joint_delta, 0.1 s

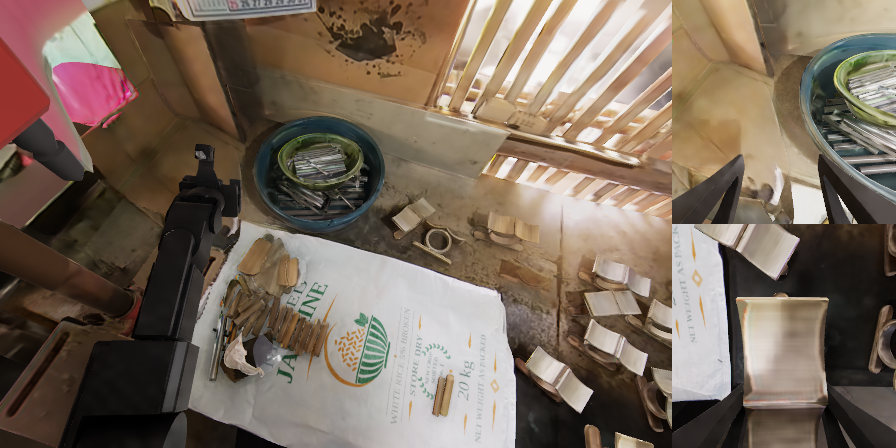R joints 62 15 -31 -114 -34 5 50, 100 -412 175, 20 -8 -98, -28 -96 2, 51. L joints 6 -8 0 85 1 -1 -33, 613 265 214, 85 6 -52, -1 -99 -13, 57. Torso joints 60. Base. Camera 218 24 726, 50 -1 -87, 0 -100 1

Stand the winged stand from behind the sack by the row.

R476500519546513508477459 L500500500500500500500501
